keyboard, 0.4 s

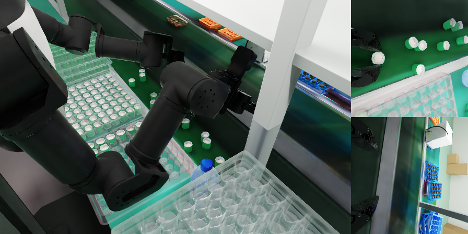R 237 537 635, 61 59 53, 66 -1 -75, 92. L 36 732 763, 16 87 -47, -95 0 -31, 30. Camera 756, 0 68 73, 100 1 0

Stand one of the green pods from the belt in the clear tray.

L> a3 r35 s1 x11
